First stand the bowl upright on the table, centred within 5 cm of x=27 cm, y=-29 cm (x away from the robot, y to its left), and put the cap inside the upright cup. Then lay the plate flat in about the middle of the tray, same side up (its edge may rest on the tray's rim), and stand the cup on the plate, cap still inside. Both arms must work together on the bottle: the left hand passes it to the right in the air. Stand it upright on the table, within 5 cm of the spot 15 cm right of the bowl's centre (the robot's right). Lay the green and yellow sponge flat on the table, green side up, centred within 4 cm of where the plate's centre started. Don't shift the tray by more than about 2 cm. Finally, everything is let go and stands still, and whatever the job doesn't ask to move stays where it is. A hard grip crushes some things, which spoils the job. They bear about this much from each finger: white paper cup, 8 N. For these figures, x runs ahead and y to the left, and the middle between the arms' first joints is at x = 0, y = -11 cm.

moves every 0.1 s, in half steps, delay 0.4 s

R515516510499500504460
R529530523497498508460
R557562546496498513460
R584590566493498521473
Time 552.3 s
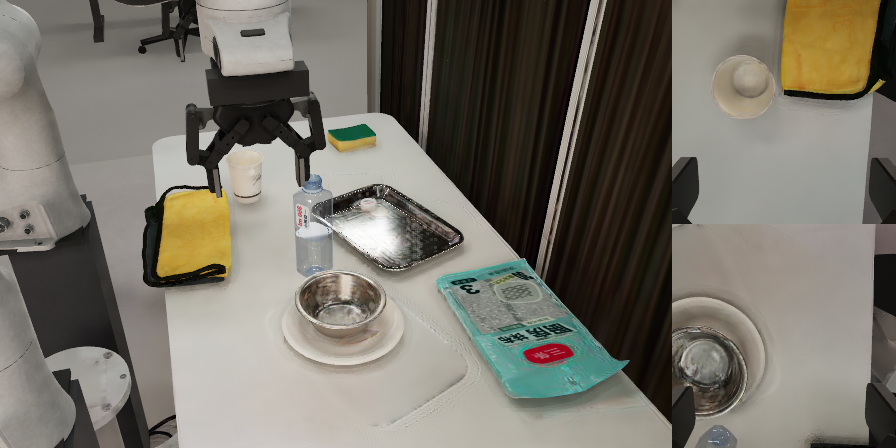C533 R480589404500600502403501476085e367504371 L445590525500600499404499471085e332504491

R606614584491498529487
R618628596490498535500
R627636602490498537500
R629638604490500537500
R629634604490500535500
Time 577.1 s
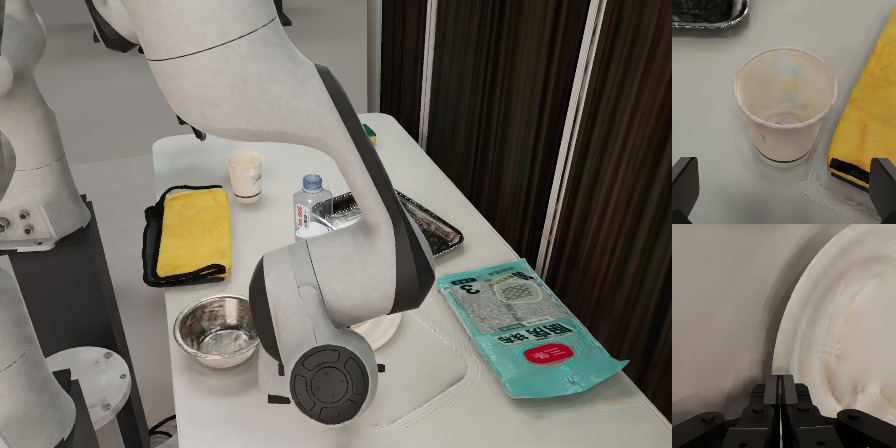C533 R503657410503564576503424564001e449512380 L445634540544567440420499440085e375498517

R496492497 L500494498
R496492497 L500496498
R496492497 L498498498
R496494497 L496500497
R494496499 L496500497
R494498499 L496502497
R494500499 L496502497
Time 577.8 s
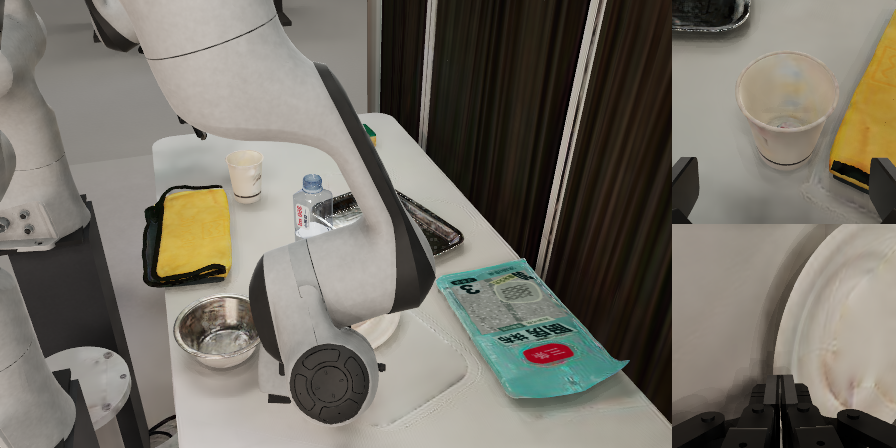C533 R503657410504564576503423564001e449511380 L446633540545567441420500440085e375498517

hold
hold
hold
hold
hold
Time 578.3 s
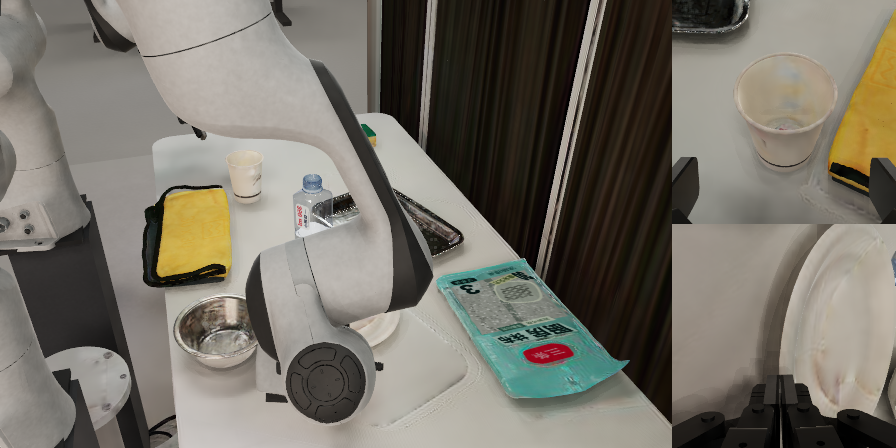C533 R503656410504564576504423564001e448511379 L445634540545567440420499440085e374498517

R498498498500500500527
R497498495500500500527
R497498495500500500525
R496498497500500500513
R497502495
R497506495
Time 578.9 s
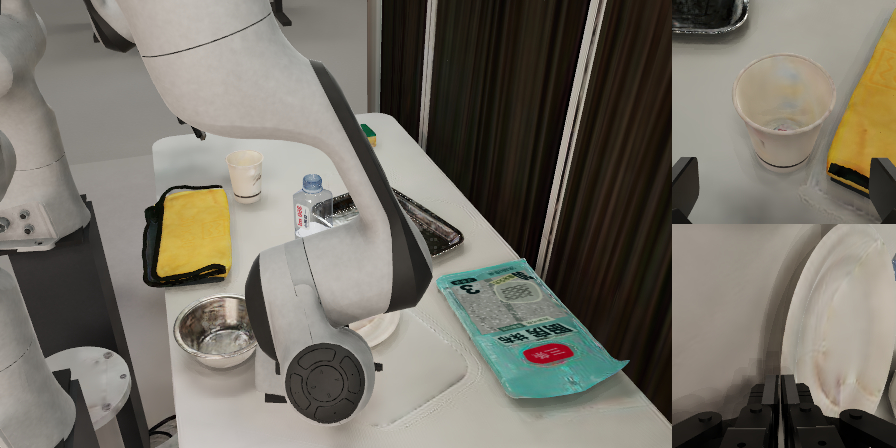C533 R503656410504564577503423564021e448511379 L445633539545567440420499440085e374498517

R498508498
R498512498
R498514498
R498516498
R498518498
R498520498
R498522498
R498524498
R498524498
R498524498
R498524498
R498524498
R498522498
R500522498
R502518500
R500500500
hold
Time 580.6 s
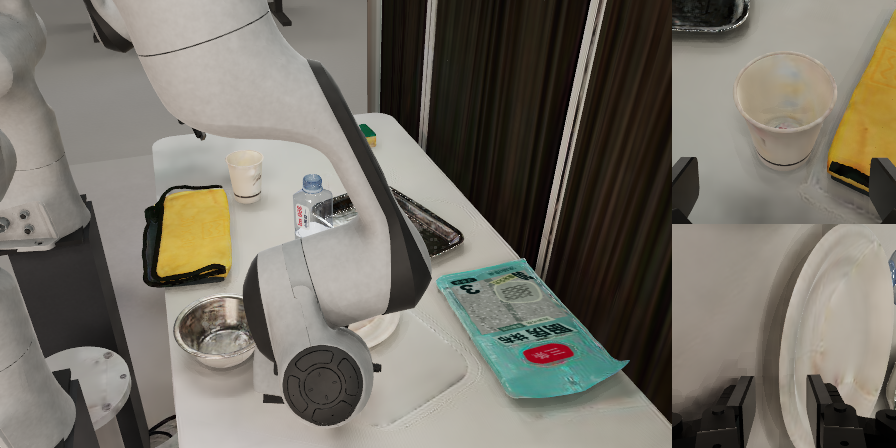C533 R502656409504564577504423564028e448511379 L445634540545567441421499439085e374498517

R500498500
R500496500
R500494500
R500492500
R500490500
R500488502
R500486502
R500484502
R500482502
R500480502
R500480502
R499478504
R499476506
R500476514
R500476522
R499476528
R500476536
R501476543
R503476545
R504476539
R505476533
R504476525
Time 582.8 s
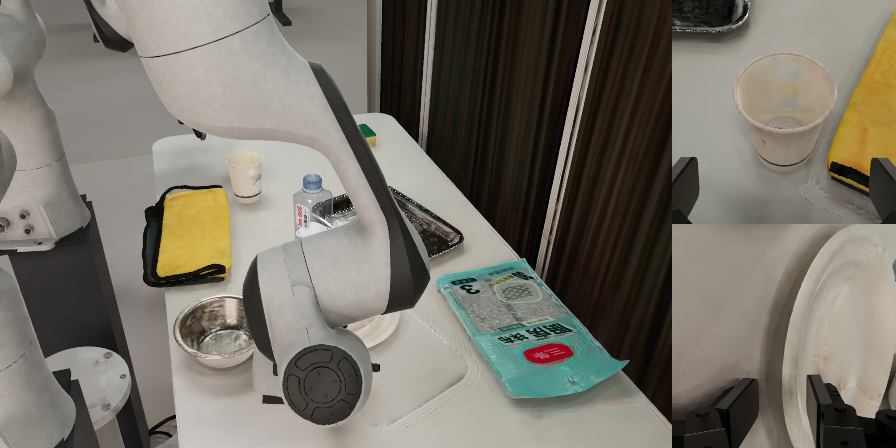C533 R502657410503564576503424564028e448511379 L445634540545567441421499439085e374498517

R504476523
R505476521
R505476521
R505478519
R504480515
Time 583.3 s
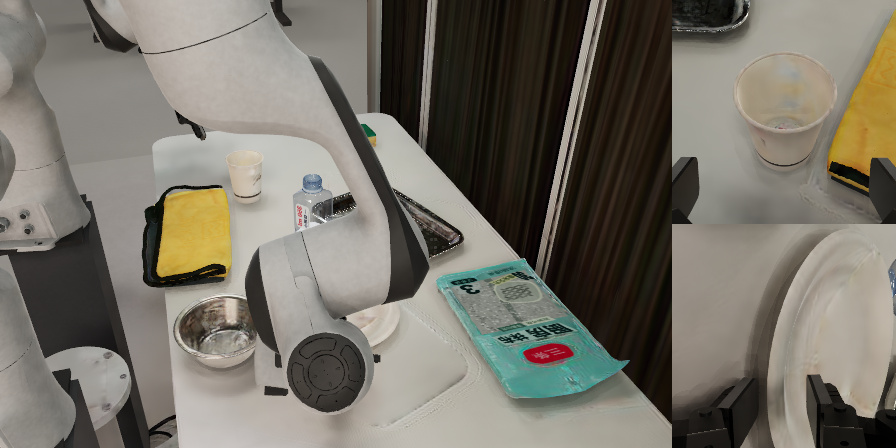C533 R501657413502565576502424565028e447511380 L445634540545567441421499439085e374498517

R504482511
R503486507
R504490501
R503494496
R503498496
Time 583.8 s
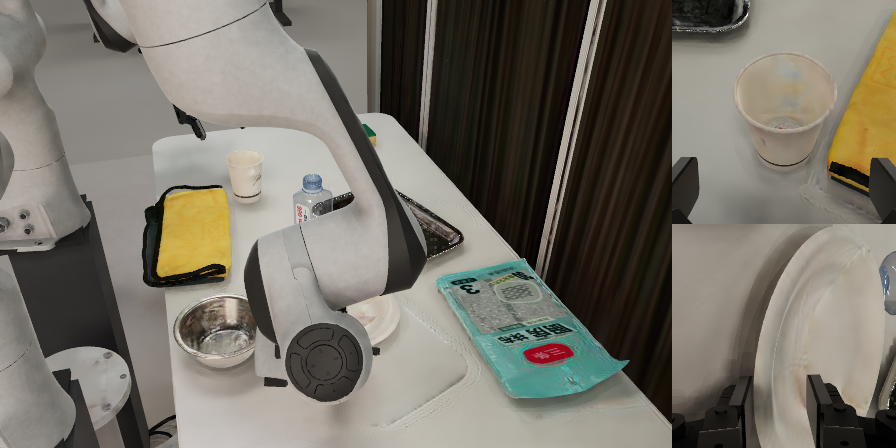C533 R502655415503565576504424565028e446510381 L445634540545567441421499439085e374498517

R501502496
R501502496
R501502496
R501502496
R503502496
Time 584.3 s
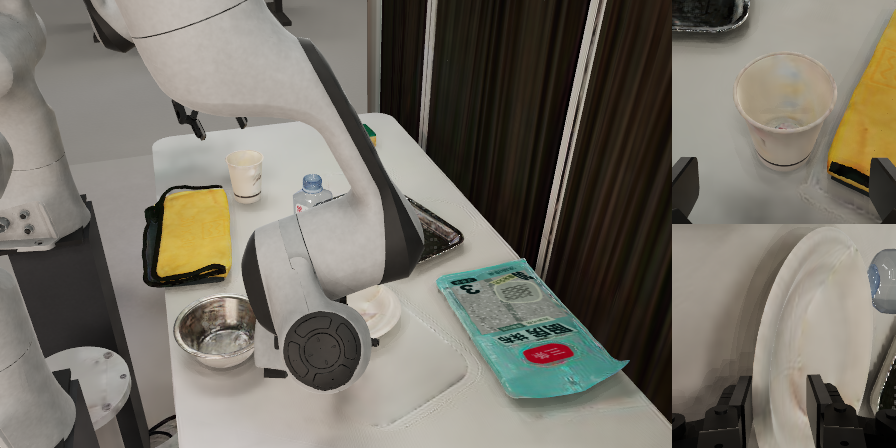C533 R502653416504565576504424565028e445509382 L445634540545567441421499439085e374498517

R503502496
R501502496
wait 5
R500502502502498500472
R500502502502498500472
R500502502502498500475
R500502502502498500490
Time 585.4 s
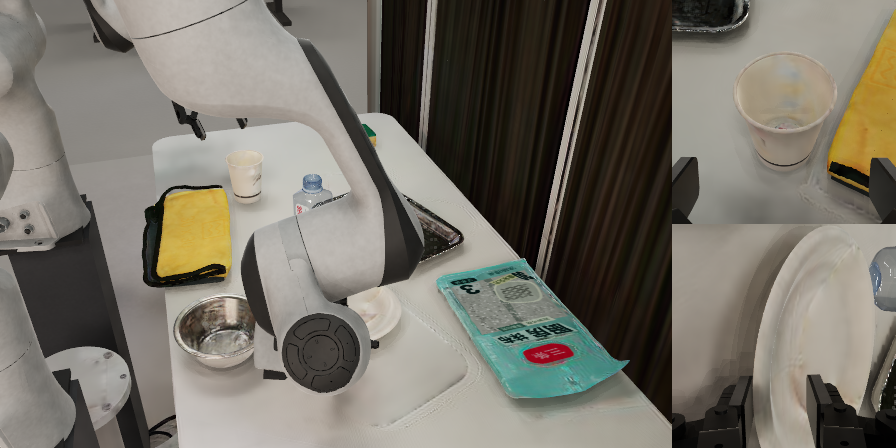C533 R502653415504565576504424565028e445509381 L445634540545567441421499439085e374498517

R500504500500498500491
R500504500500498500491
R500504500500498500491
R500504500
R500504500
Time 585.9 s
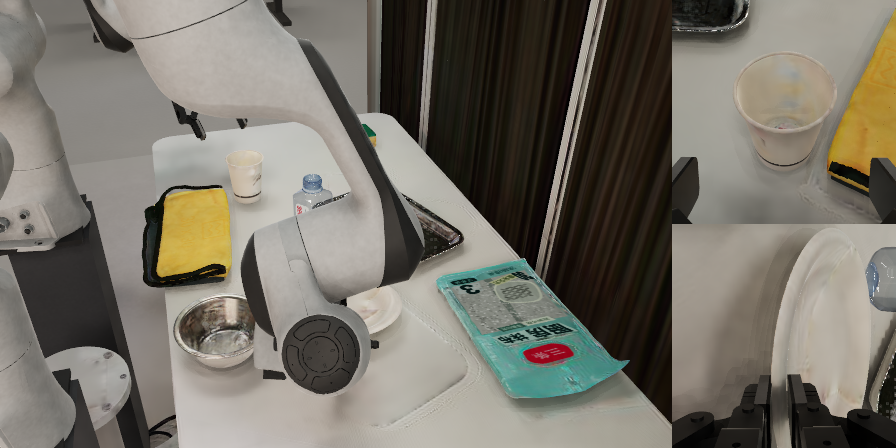C533 R502653416504564577504423564008e445509381 L445634540545567441420499439085e374498517

R500504500
R500504500
R500504498
R500504498
R500504498
R500504498
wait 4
R502488490
R505476483
R509452481
R511428484
R515398492
R515372505
R522352516502506498492
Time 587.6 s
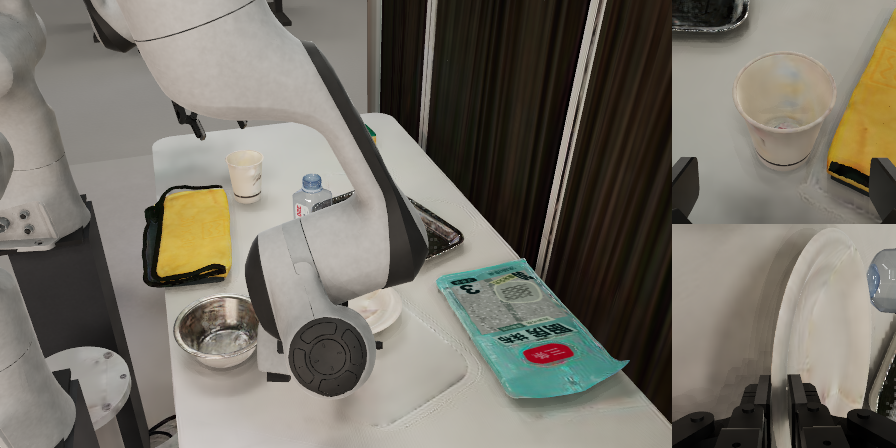C533 R503653414502564577502423564008e443508381 L445634540545567441420499439085e374498517

R524342524502506498493
R538344530502504498494
R552348541502500498494
R588378559502488500494
R619410576502478500494
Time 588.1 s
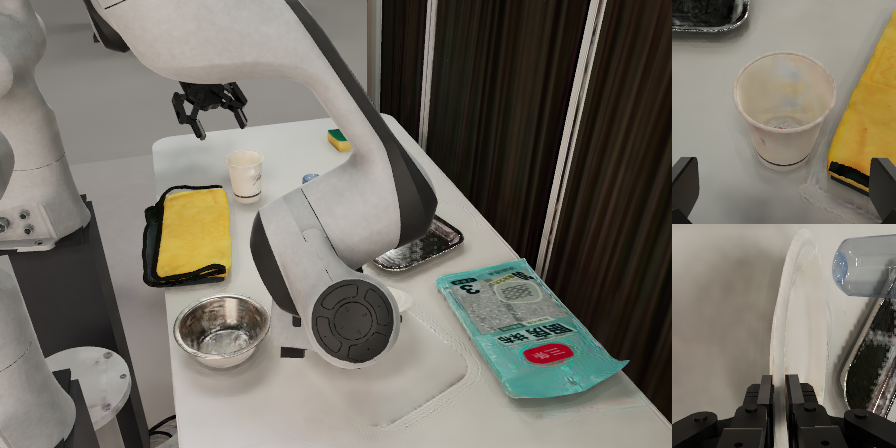C533 R508638414502565576502424565006e436504380 L445634540545567441420499439085e374498517

R643444594502468502494
R657472608503462505494
R636498638503456507494
R610510660503454507494
R558512682501454506494
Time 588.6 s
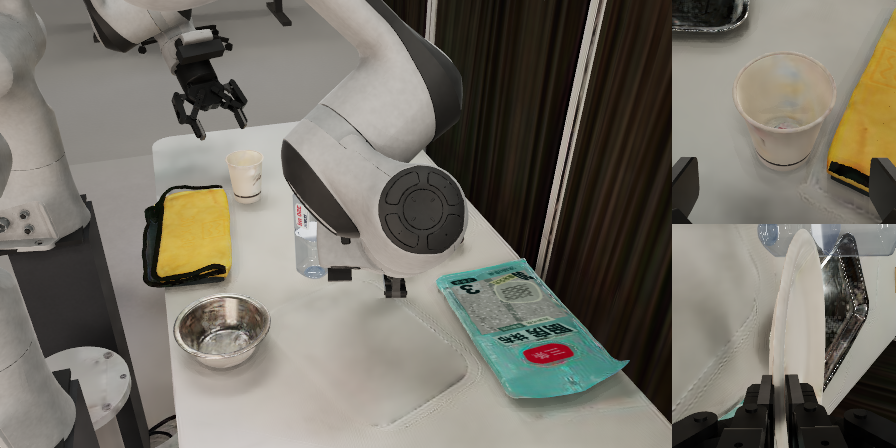C533 R523616421497565576495424565006e433503382 L445634540545567441420499439085e374498517

R515504693501456504494
R477492693502460502494
R453482689502464502494
R444476673502468502494
R443476663502470502494
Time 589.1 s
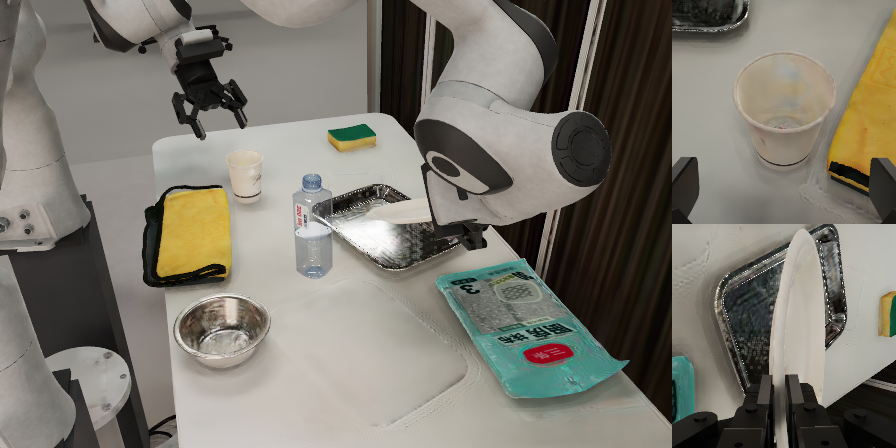C533 R540621452472565571476424560006e453516391 L445634540545567441420499439085e374498517

R457476627502476502494
R470478594502484502494
R487476555502492502494
R496474526
R500470512
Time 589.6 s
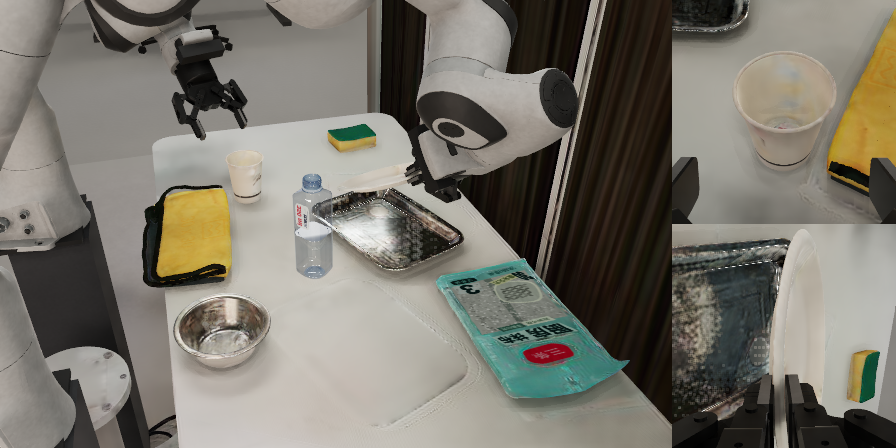C533 R529622482458565564464424554006e458523400 L445634540545567441420499439085e374498517

R499468508
R497466508
R496466510
R497470508
R495476505
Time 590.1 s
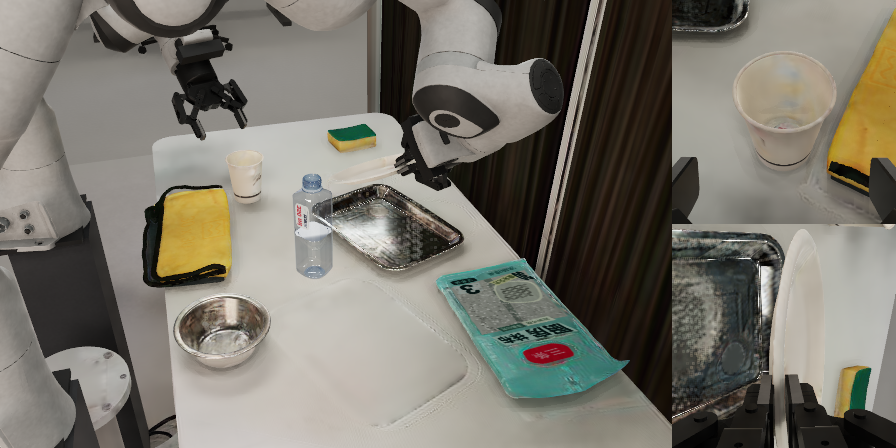C533 R529623486457565563462424553006e460526403 L445634540545567441420499439085e374498517

R493484503
R492490501
R492496499
R492500497
R493502495
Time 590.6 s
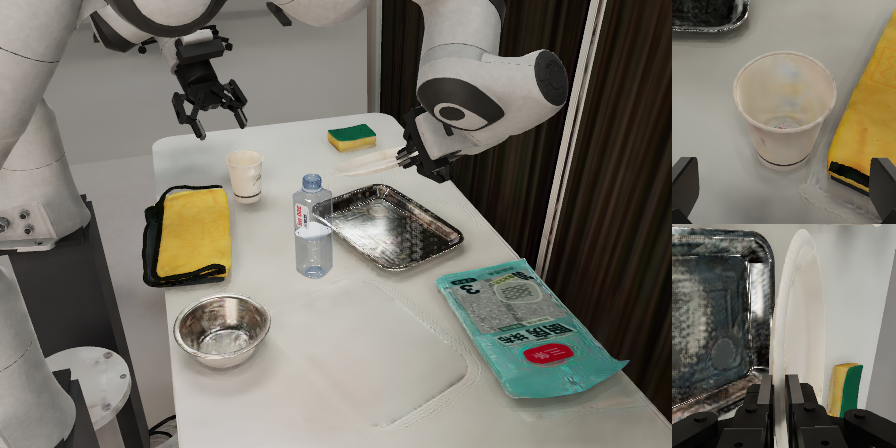C533 R529620487456564563463423552006e459525403 L445634540545567441420499439085e374498517

R495504495
R496502497
hold
hold
hold
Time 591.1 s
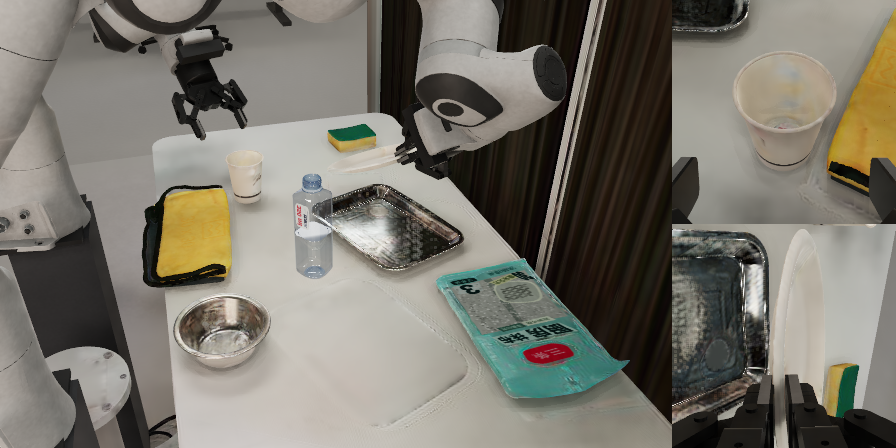C533 R528619487456564563464423552006e459525403 L445634540545567441420499439085e374498517

hold
R504502501
R504502501
R504502501
hold
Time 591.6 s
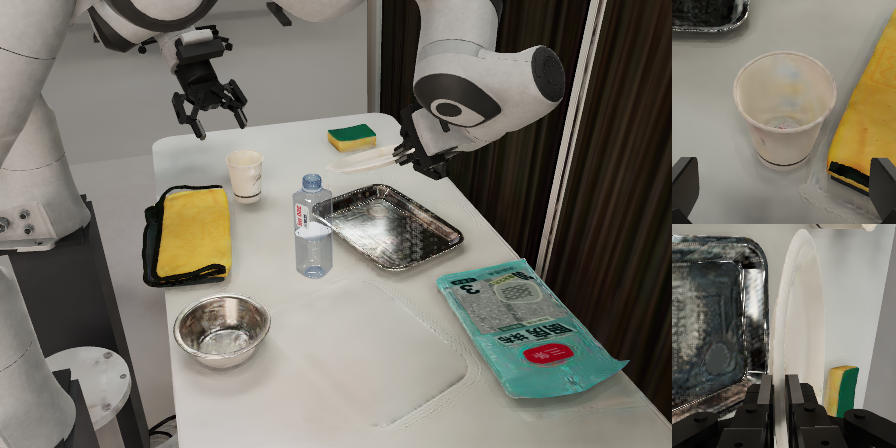C533 R528619487456564563464423553006e459524403 L445634540545567441420499439085e374498517

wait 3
R507522495
R512540490
R519564483
R526584480500498502494
R530596479
R536602479
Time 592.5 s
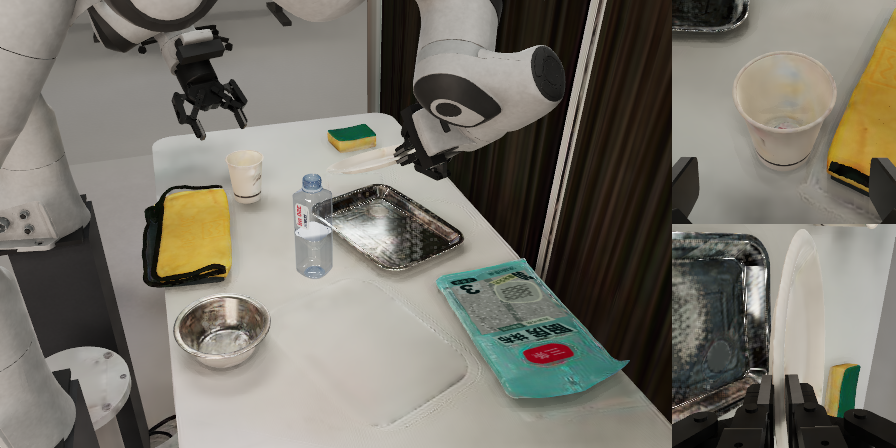C533 R529620486456564563463423553006e459525403 L445634540545567441420499439085e374498517

R537592486
R534582489
R530570493
R525564494
R523556494
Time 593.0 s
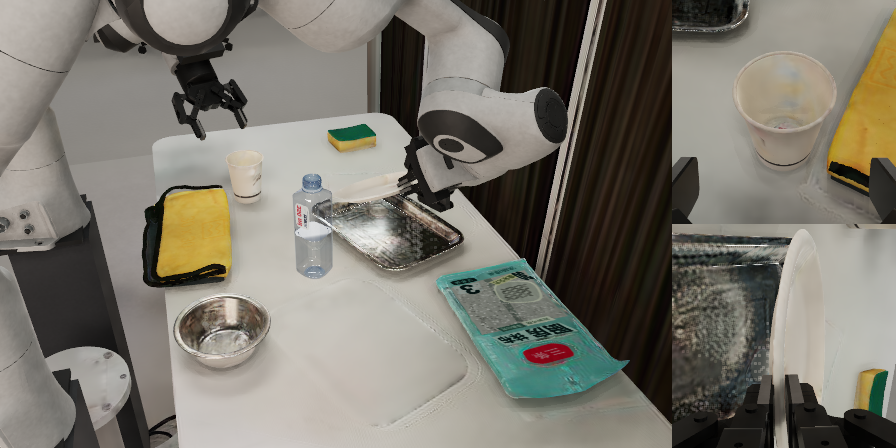C533 R531634482456564563464423553006e464530403 L445634540545567441420499439085e374498517

R522552491
R520548489
R518548489
R516550486
R516552486
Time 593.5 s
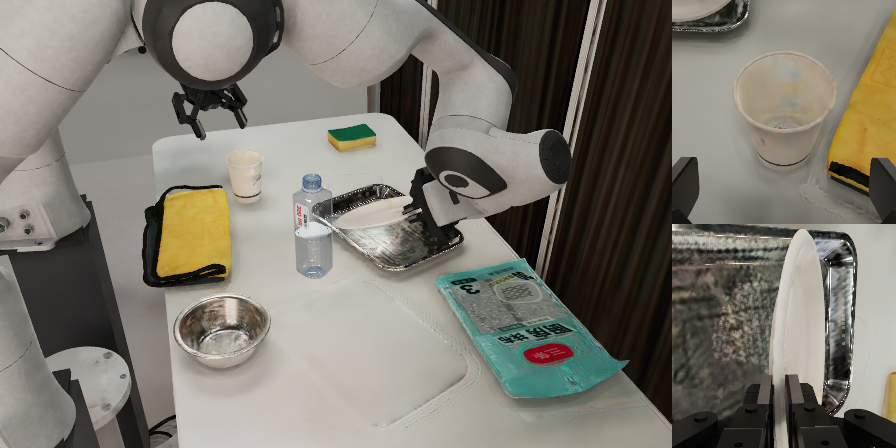C533 R533644480456564563464423552006e468537403 L445634540545567441420499439085e374498517

R516546490
R513540492
R513536494
R513532496
R513532496498496498514
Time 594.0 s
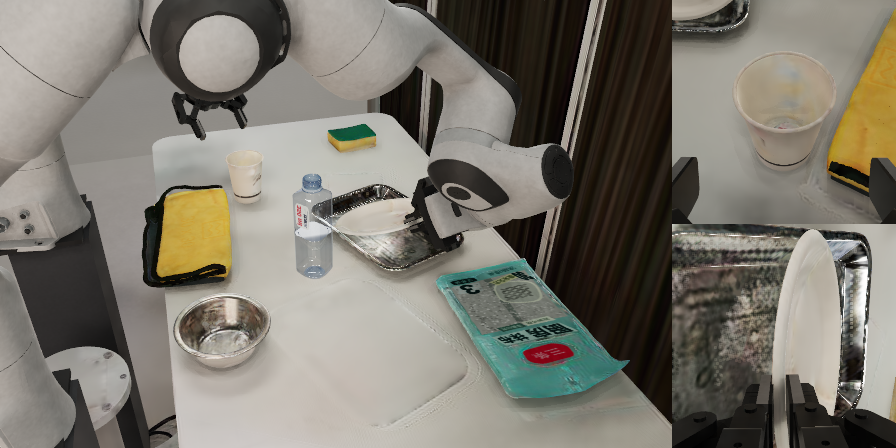C533 R533648478455563563464422552007e469539402 L445634540545567441420499439085e374498517

R513532496498496498509
R513530496498496498509
R510520502
R505504507
R501490508
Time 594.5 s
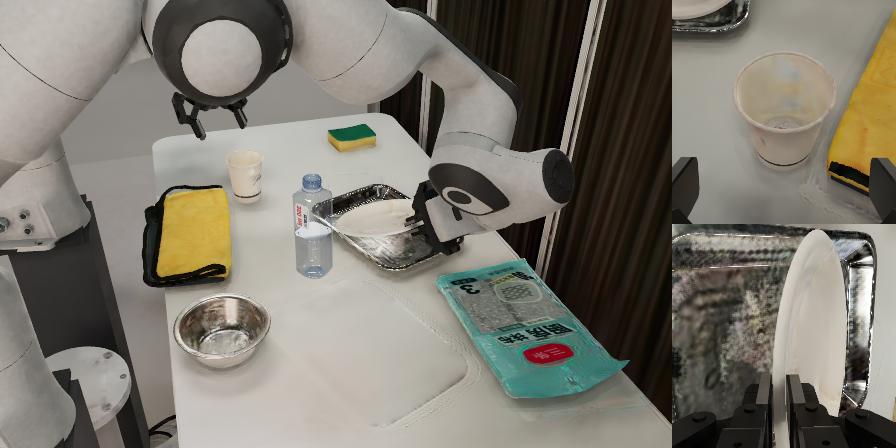C533 R534650477455564563463423552016e470541403 L445634540545567441420499439085e374498517

R495492505
R495490503
R496490499
R499490496
R499490496
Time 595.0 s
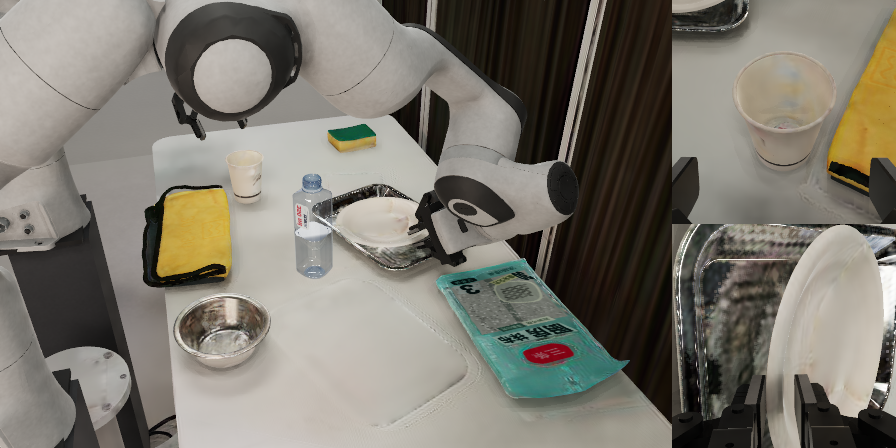C533 R536653478455564562462423552016e472544403 L445634540545567441420499439085e374498517

R497490495
R496490497
R496490497
R496492497
R496494497
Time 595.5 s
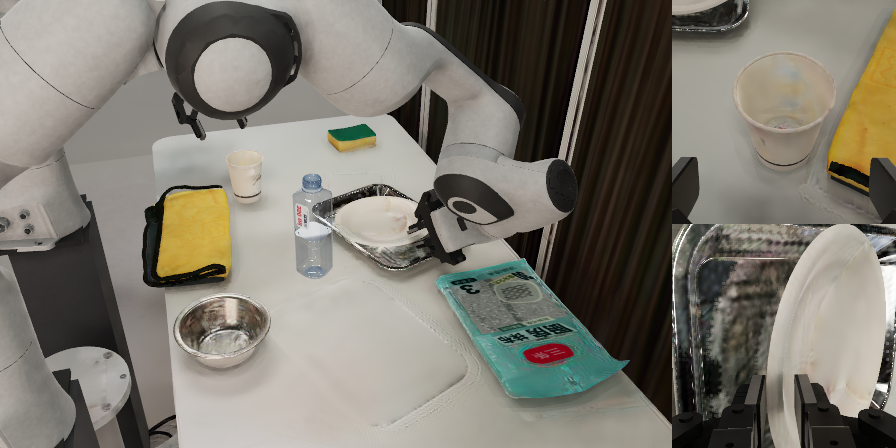C533 R536653478455564562462424552016e471544404 L445634540545567441420499439085e374498517

R496498497
R494500497
R494502497
R496502499
hold
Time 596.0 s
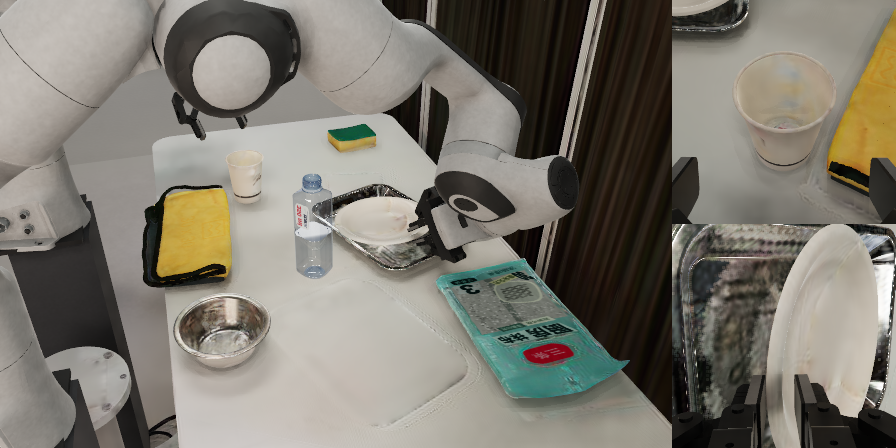C533 R536652478455564562463423552016e471543404 L445634540545567441420499439085e374498517

hold
hold
hold
hold
hold
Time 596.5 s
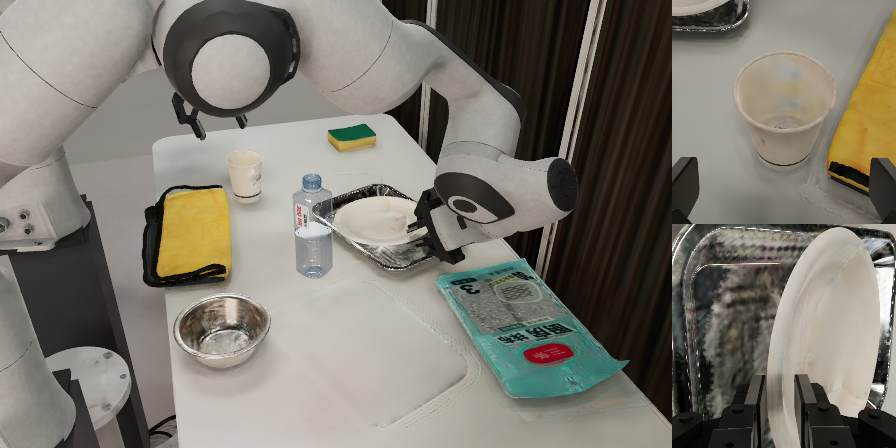C533 R535652477455564562463423552016e471543403 L445634539545567440420499439085e376498516

hold
R508492491 L510516487
R515482480 L518534475
R523470469 L531558458
R526462462 L541582446
R524442463 L539590448
R521426469 L534592453504504503500
R510396461497490493540 L530580464506504503500
R500370449494482489540 L532566475
R474374423492462476540 L535554481
R450386397489446466530 L537546484
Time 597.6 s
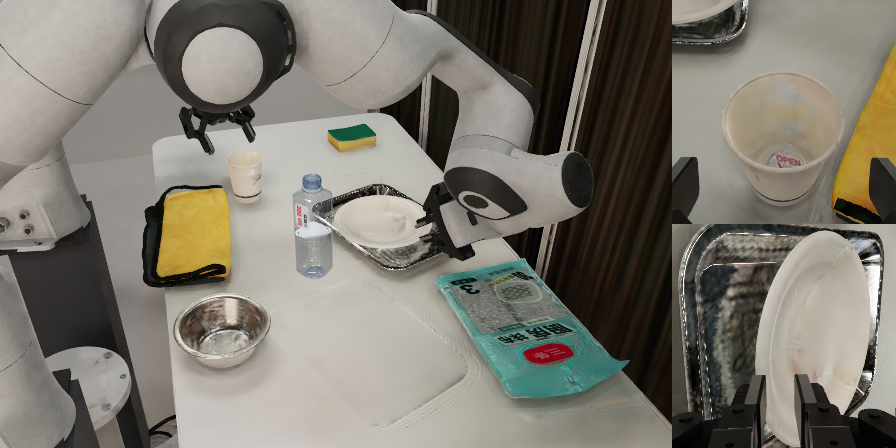C533 R539644472456563564463422551016e470539400 L451641530546565440421499439085e383499516

R430408381491434456518 L530538491
R421424378491428454507 L522532500
R416434379491426454500 L517528505
R416436383491424454500 L515526508
R421436386494424452500 L515524508
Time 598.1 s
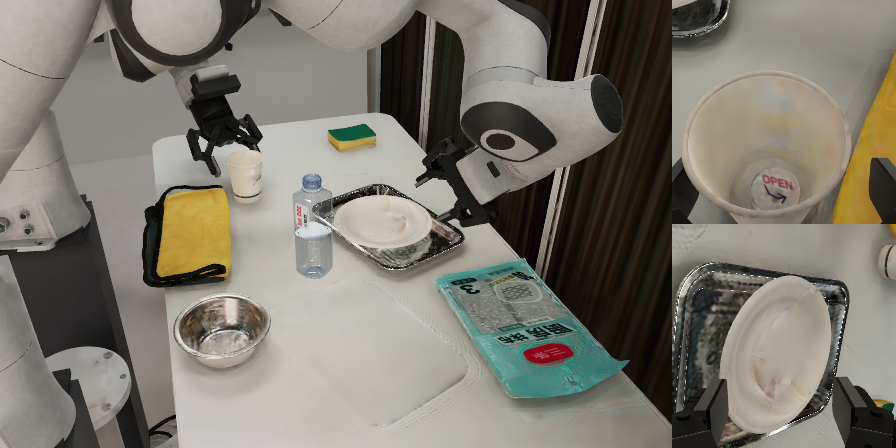C533 R536623459453573550440432542060e461526396 L454647524544566439420498440085e393502515

R425436389494424450500 L513524508
R429434389494426448500 L511524506
R427434387494426448500 L506522503
R425430387494426448500 L504514501500500502479
R424428384494424448500 L502506500500500502479
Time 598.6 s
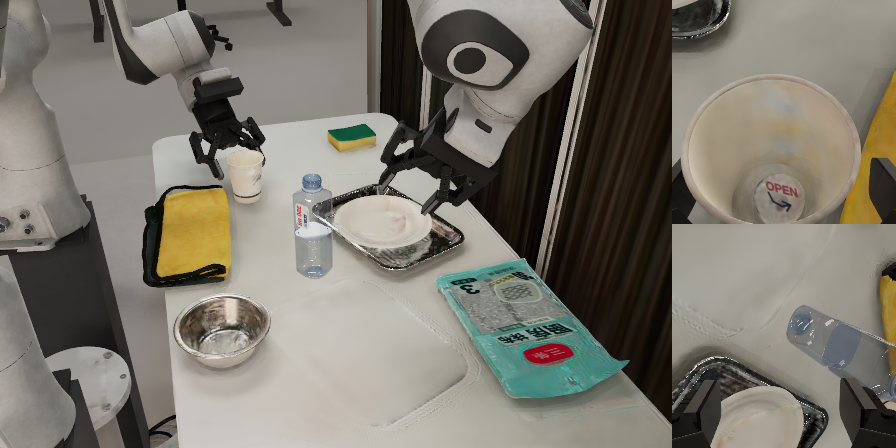C533 R522609435460589521409458503060e439507391 L456648525545566440420500440085e396503514

R426428385494426448500 L500498500498500500482
R425428387496430451500 L500492498
R438442409499444459500 L500490498
R453454430499458469500 L500490498
R474472459499476480500 L498490500
